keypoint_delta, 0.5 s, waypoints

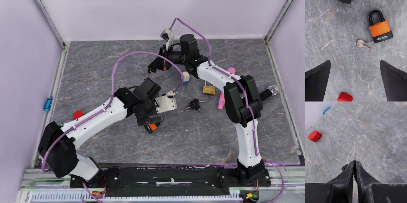R -30 812 626, -92 26 29, 38 46 80, 5. L -59 844 409, 27 90 33, 18 29 -94, 78. Camera 979, -3 88 47, 100 3 0

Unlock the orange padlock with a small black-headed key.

R502507502501503504498498497 L532550510514489459439546437
